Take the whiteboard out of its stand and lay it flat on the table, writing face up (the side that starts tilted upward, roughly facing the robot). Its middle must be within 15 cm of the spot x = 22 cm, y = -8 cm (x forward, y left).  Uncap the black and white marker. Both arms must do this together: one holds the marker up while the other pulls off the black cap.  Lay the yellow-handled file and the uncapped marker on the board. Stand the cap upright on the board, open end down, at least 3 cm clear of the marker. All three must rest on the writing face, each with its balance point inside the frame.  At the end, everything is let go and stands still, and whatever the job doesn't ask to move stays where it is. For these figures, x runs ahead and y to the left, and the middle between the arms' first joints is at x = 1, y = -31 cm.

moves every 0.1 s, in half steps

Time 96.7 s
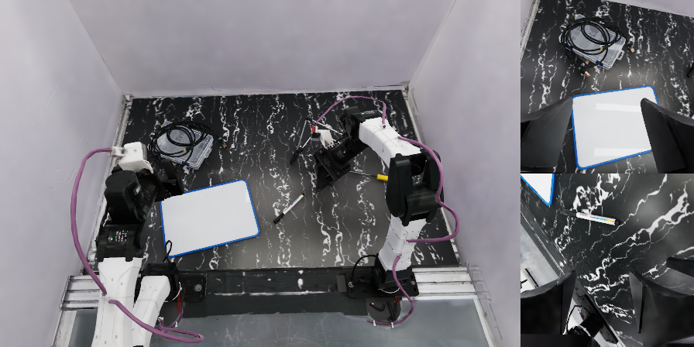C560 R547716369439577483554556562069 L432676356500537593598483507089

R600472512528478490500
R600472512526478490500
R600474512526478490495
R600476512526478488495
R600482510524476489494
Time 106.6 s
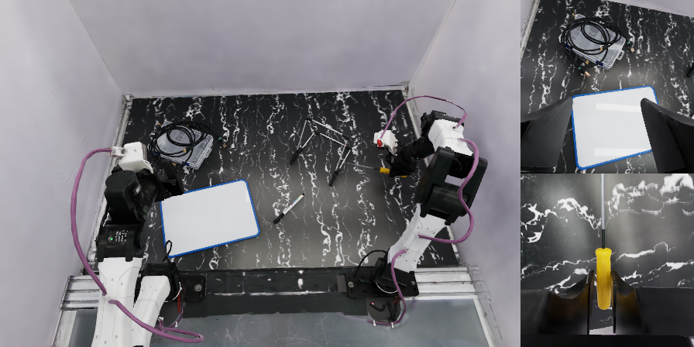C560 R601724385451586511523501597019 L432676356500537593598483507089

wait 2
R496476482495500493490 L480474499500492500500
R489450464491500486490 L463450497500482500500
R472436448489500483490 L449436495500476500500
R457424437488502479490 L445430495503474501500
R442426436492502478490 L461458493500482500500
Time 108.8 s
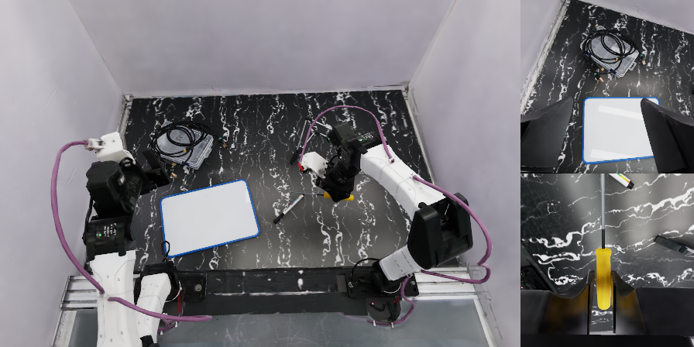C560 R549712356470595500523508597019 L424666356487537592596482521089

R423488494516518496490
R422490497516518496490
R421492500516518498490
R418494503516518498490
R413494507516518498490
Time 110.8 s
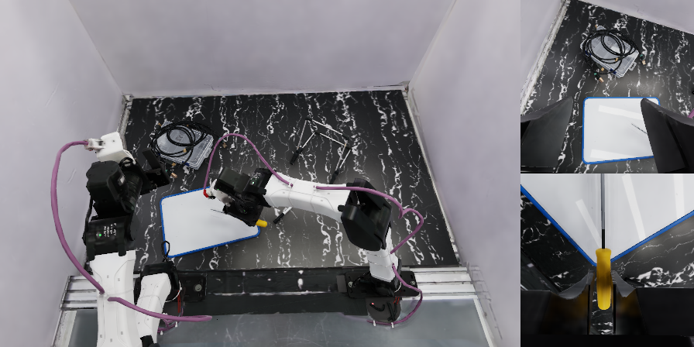C560 R486722342472595511535500594019 L424666356487537592596482521089

R388492520518516519490
R389494522518516521490
R390498526517518523490
R393498529516518526490
R417490529515516524490
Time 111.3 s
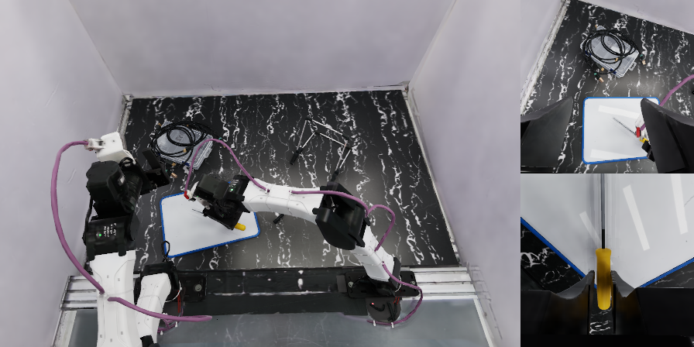C560 R470728342467593514540500592019 L424666356487537592596482521089

R423490533514514525490
R432488534514514525490
R430488535514512527490
R440494533513512523490
R449494530514510520490
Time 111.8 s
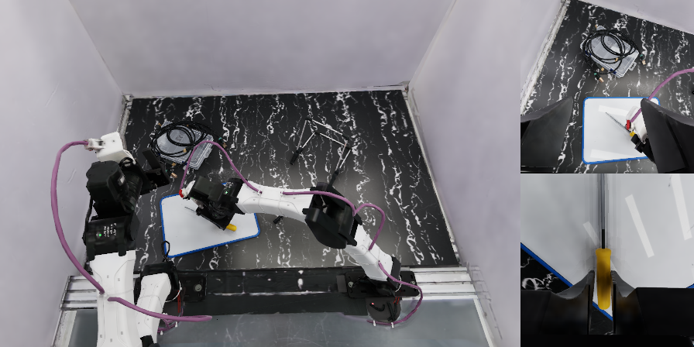C560 R464732344462591516543502590019 L424666356487537592596482521089

R457494527513510519490
R462492525513508517490
R469496524512508515490
R476504522511508511490
R480508520510508509490
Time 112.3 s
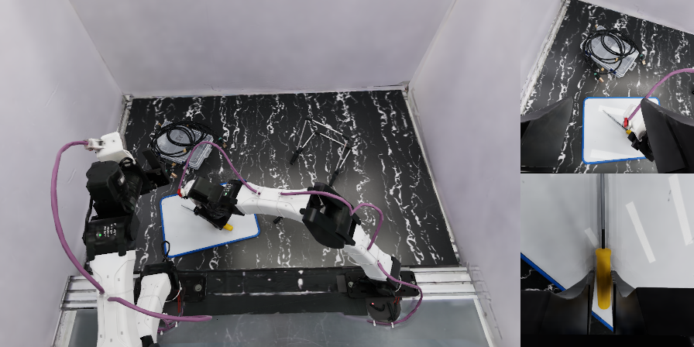C560 R461733345458589517544503590019 L424666356487537592596482521089

R479508518510508509490
R484506519509508507490
R485506518508508505490
R489506517508508505490
R488506515508508504490
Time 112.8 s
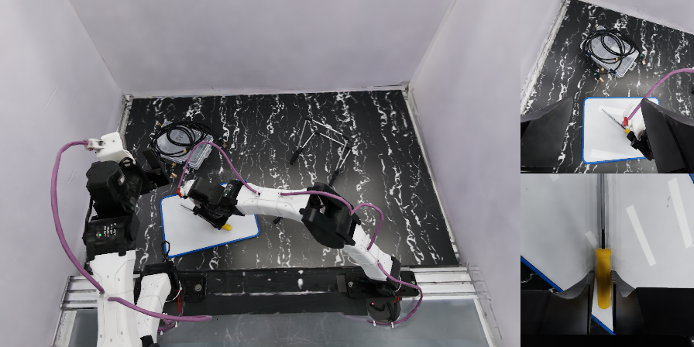C560 R460733345456588518544503590019 L424666356487537592596482521089

R489506517508508504490
R493504515508508504490
R493504515508506504490
R494504513507504502490
R494504513507504502490
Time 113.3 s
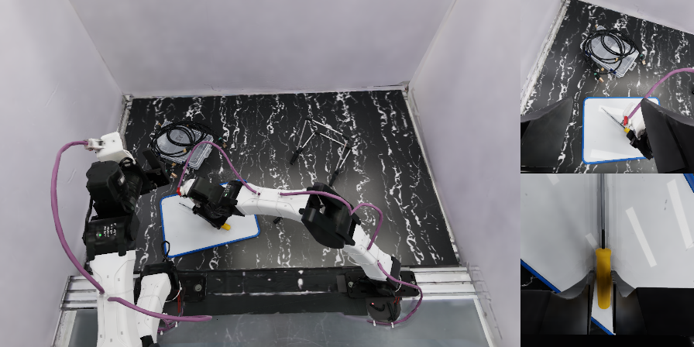C560 R459733346456588519545503589019 L424666356487537592596482521089

R495504510507504502490
R497504510506502500490
R498504507
R500504504
R500504504
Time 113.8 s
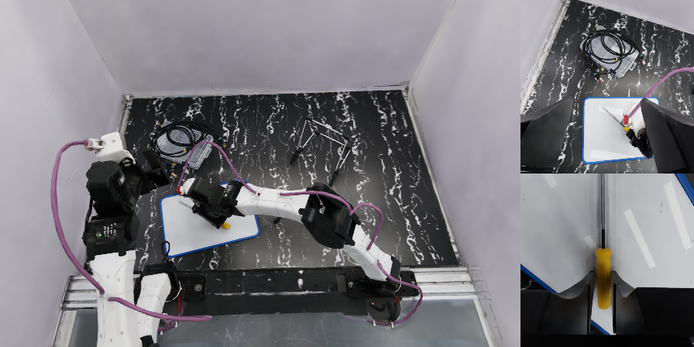C560 R459733347455587521546502589019 L424666356487537592596482521089

R499504503
R501502497
R505502492
R505502492500500500519
R505502492500500500519
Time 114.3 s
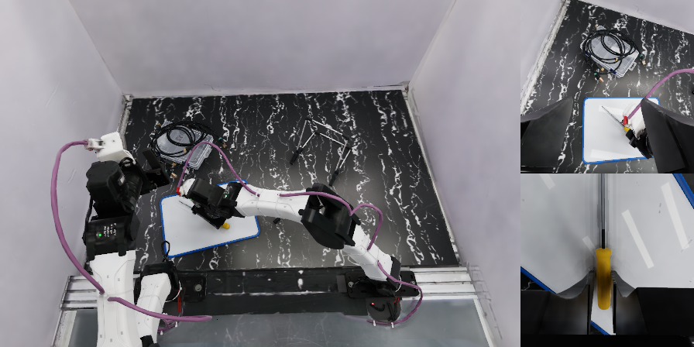C560 R459734347456587523547500588027 L424666356487537592596482521089

R505502492498500501518
R500500500500500500500
R500500500
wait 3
R504482499
R504464499
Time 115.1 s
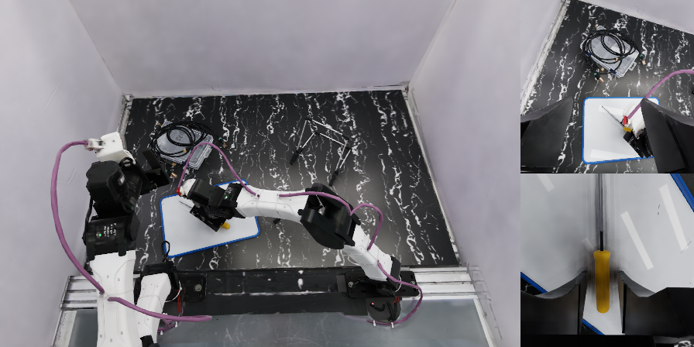C560 R458734347455586524547500588037 L424666356487537592596482521089

R503436497
R504408499
R509404501501486502500
R518414502501472502500
R542428504500458500500
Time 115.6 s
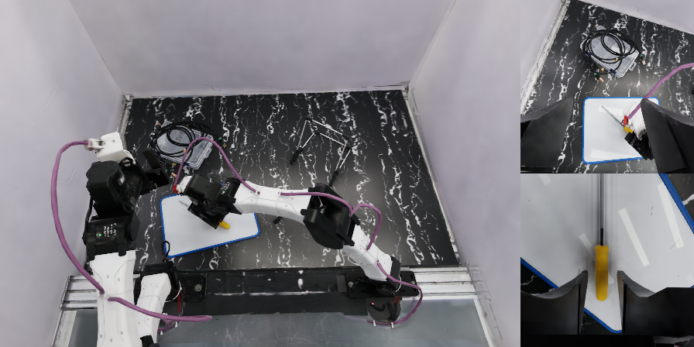C560 R459729347458588522543497590037 L424666356487537592596482521089

R557420504500448500500
R573412513500444504500
R582400519501444508500
R583402516500444511500
R583410512500446511500
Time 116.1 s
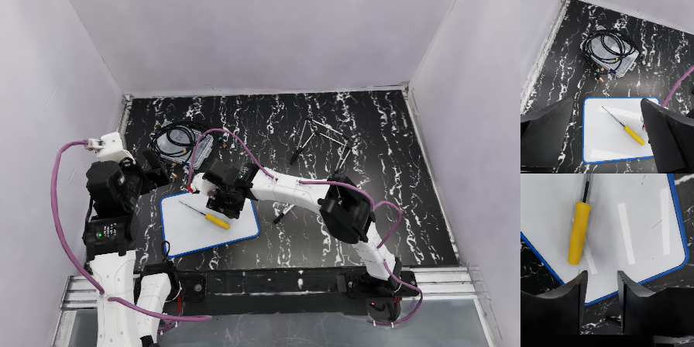C560 R474725352459590510518497598037 L424666356487537592596482521089

R584422507500446511500
R587432504499448509500
R587436504499450509500
R587438504500450511500
R586440502498450511500
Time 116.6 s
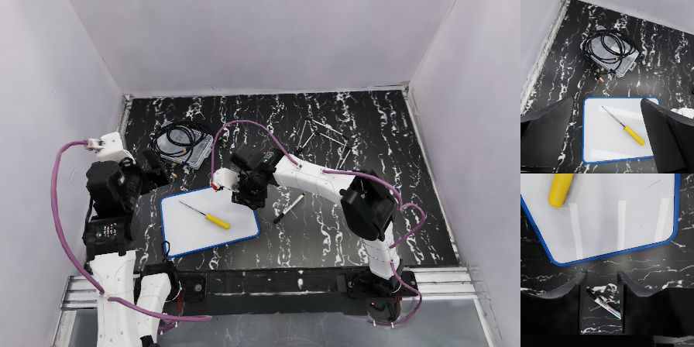C560 R490722357459591499495499600037 L424666356487537592596482521089

R588442501498450511500
R587446500498450511500
R588450497497450510500
R590456494497450510500
R587460493497448510500
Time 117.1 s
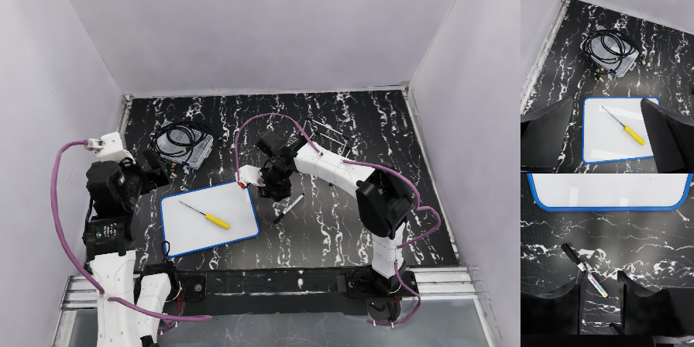C560 R508721362462592489472500596037 L424666356487537592596482521089

R586466489495446510500
R576470487495446510500
R558468483495454510500
R545474477495456510500
R533478475493460511500
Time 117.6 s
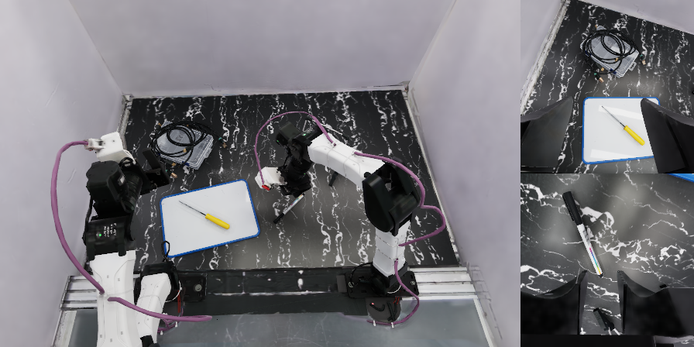C560 R520722366468593481450501586037 L424666356487537592596482521089

R529482474493464511500
R527484475491468510500
R520486473491476510500
R513488472490478508500
R510494471488480507500
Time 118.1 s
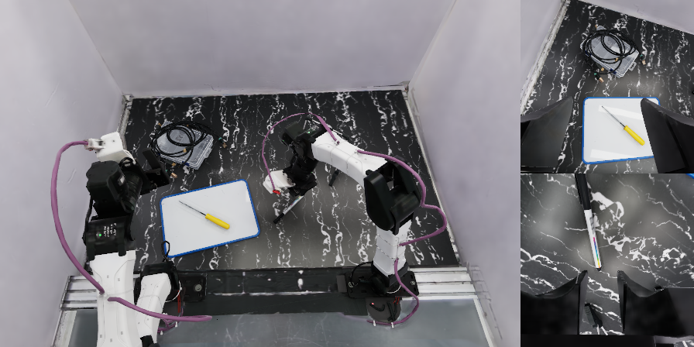C560 R524723366470593478437498577037 L424666356487537592596482521089

R511498472488480507500
R514502474487480505500
R512498474488484507500
R509490473489488506500
R507486474489492506500
